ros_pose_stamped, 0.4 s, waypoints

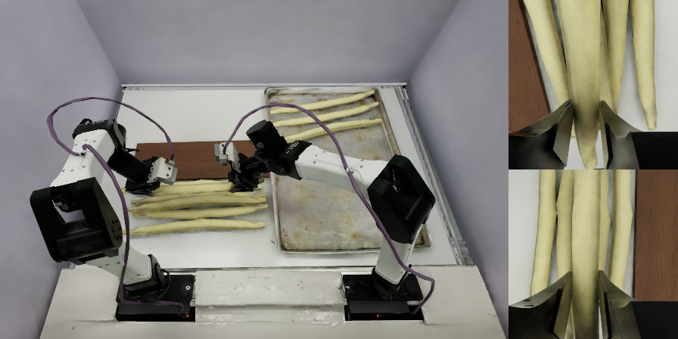R 265 103 120, -7 82 -57, 100 9 0, 27. L 260 326 108, -3 -48 -88, -100 5 0, 27. Camera -109 45 859, 50 -1 -87, -1 -100 1
right_pose: {position: {x: 0.2647, y: 0.1032, z: 0.1200}, orientation: {x: -0.597, y: -0.654, z: -0.315, w: 0.342}}
right_gripper: {position: 0.0268}
left_pose: {position: {x: 0.2598, y: 0.3256, z: 0.1076}, orientation: {x: 0.666, y: -0.703, z: 0.171, w: 0.180}}
left_gripper: {position: 0.0273}

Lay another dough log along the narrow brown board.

right_pose: {position: {x: 0.3435, y: 0.1042, z: 0.1144}, orientation: {x: -0.584, y: -0.659, z: -0.321, w: 0.349}}
right_gripper: {position: 0.0124}
left_pose: {position: {x: 0.3375, y: 0.3248, z: 0.1082}, orientation: {x: 0.672, y: -0.700, z: 0.171, w: 0.172}}
left_gripper: {position: 0.0119}
